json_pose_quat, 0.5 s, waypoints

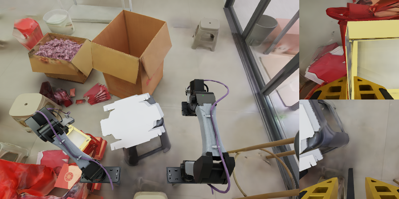R 278 -237 707, 30 0 -96, 0 -100 0, 27. L 271 550 412, -1 -1 -100, -50 -86 1, 3. Camera -113 -43 1435, 54 1 -84, 1 -100 -1
{"right": {"position": [0.278, -0.237, 0.707], "rotation": [0.000, -0.989, 0.002, -0.150], "gripper": 0.027}, "left": {"position": [0.271, 0.550, 0.412], "rotation": [0.004, 0.965, -0.261, -0.005], "gripper": 0.003}}

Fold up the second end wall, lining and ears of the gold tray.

{"right": {"position": [0.277, -0.237, 0.708], "rotation": [0.000, -0.989, 0.003, -0.150], "gripper": 0.029}, "left": {"position": [0.273, 0.555, 0.385], "rotation": [-0.001, 0.965, -0.261, -0.001], "gripper": 0.000}}
